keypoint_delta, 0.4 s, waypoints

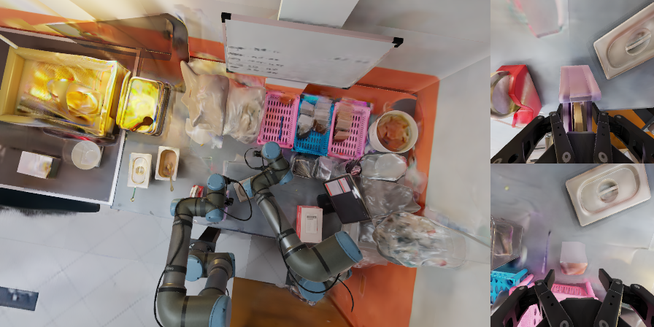R 116 1376 122, 0 100 0, -100 0 -1, 88. L -127 1358 -139, 0 92 -38, 98 -7 -17, 59. Camera 1449, 0 100 6, 100 0 0

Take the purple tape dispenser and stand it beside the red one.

R500500500 L499513500461503507539498494
